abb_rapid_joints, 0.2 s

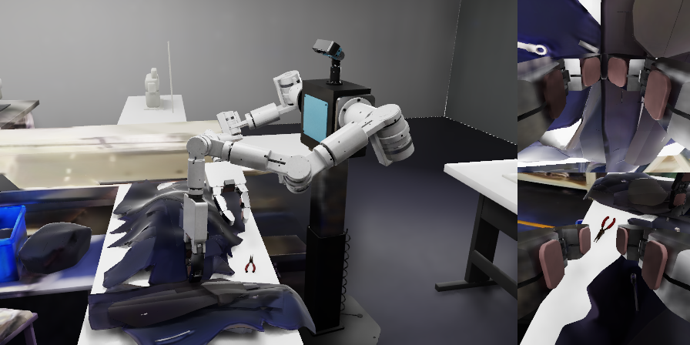R joints 160 -79 -153 -64 105 61 -54, 478 171 109, 0 85 -53, 100 1 0, 46. L joints -152 -90 137 -50 -29 99 145, 706 390 27, 11 16 -98, -1 99 15, 14. Camera 943 1677 879, -32 -88 -34, -94 34 0
T_ROB_R: MoveAbsJ [160.4,-78.8,-152.9,-64.4,105.1,60.7,-54.2], vmax, fine, tool0;
T_ROB_R: g_MoveTo 46.0;
T_ROB_L: MoveAbsJ [-151.8,-89.6,137.1,-50.3,-29.4,98.9,145.2], vmax, fine, tool0;
T_ROB_L: g_MoveTo 13.8;

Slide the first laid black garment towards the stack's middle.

T_ROB_R: MoveAbsJ [160.3,-78.7,-152.7,-64.4,105.3,60.5,-54.6], vmax, fine, tool0;
T_ROB_R: g_MoveTo 45.4;
T_ROB_L: MoveAbsJ [-149.1,-86.1,136.3,-58.4,-29.5,102.5,144.0], vmax, fine, tool0;
T_ROB_L: g_MoveTo 13.5;
